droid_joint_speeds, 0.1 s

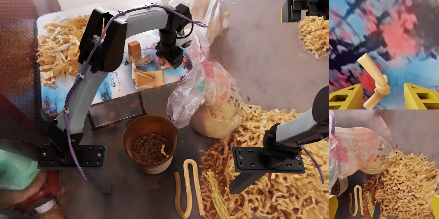R joints -12 77 99 -82 -5 -12, 279 -355 317, 50 -1 -87, 1 -100 2, 93. L joints -39 139 117 -62 0 3, 387 0 21, 9 -7 -99, -66 -75 -1, 38. Camera -244 0 718, 51 2 -86, 2 -100 -1

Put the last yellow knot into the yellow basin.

[0.00, 0.00, 0.00, 0.00, 0.00, 0.00, 0.00, 0.00, -0.01, -0.02, 0.02, 0.01, -0.01, 0.58]
